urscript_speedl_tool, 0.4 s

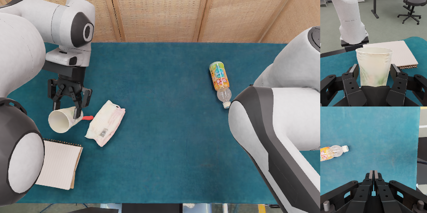R 241 574 193, 0 100 0, -9 0 -100, 2. L -292 659 234, -23 57 -79, -96 2 29, 60. Camera 868, 1 93 36, 100 -1 0

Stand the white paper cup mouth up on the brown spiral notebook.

speedl(in_tool([0.000, 0.000, 0.000, 0.00, 0.00, 0.00]), a=5) # right
rq_move(255) # right
speedl(in_tool([0.043, 0.062, 0.091, 0.08, 0.50, -0.10]), a=5) # left
rq_move(76) # left
